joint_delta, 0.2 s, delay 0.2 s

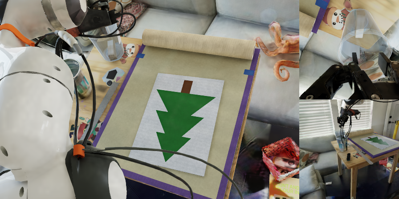R joints 19 28 -5 -69 2 121 -1, 774 204 181, 39 11 -91, -27 96 0, 40. Camera 151 -179 724, 51 26 -82, 13 -97 -22

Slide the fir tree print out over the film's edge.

R515361484291501537619501
